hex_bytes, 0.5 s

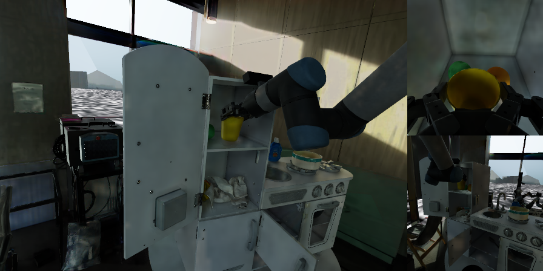R 107 75 669, -40 46 79, 90 2 44, 74. Camera 780, 2 21 98, 100 -8 0

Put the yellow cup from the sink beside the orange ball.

7FB80F7F57F87FF80143B
